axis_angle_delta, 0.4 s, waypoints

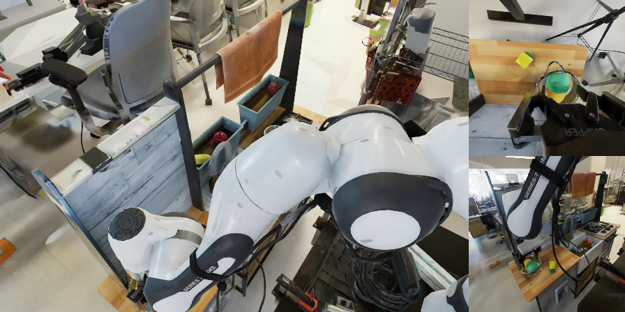R 607 338 93, 1 1 -100, -12 99 0, 75. Camera 272 441 933, 41 -53 -74, -79 -61 0

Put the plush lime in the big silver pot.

position: -2.1 -5.8 6.3; rotation: -0.27 0.96 -0.08 1.0
